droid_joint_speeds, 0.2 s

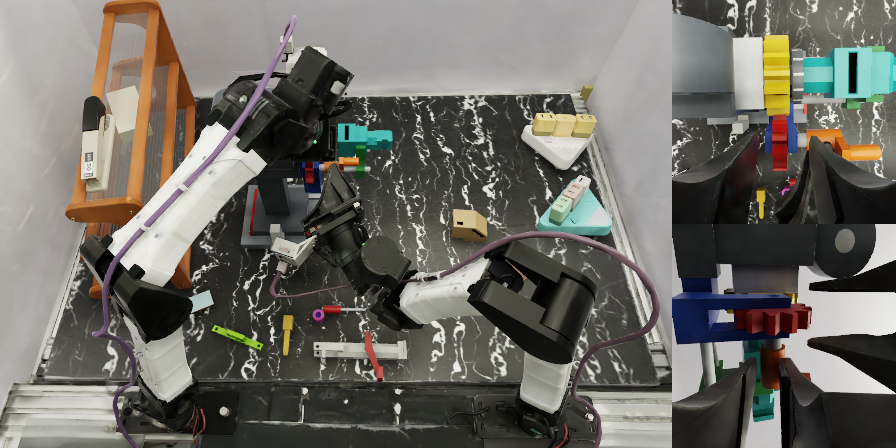R joints 59 105 46 74 27 -104, 330 37 250, 83 50 23, -26 -1 97, 18. L joints -42 104 124 -72 -28 -32, 351 70 302, 71 -1 -70, -1 -100 1, 37. Camera -172 -4 921, 52 4 -85, 2 -100 -4

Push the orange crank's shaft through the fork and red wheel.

[0.00, 0.00, 0.00, 0.00, 0.00, 0.00, 1.00, -0.13, 0.19, 0.79, -0.65, -0.09, -0.13, 0.58]
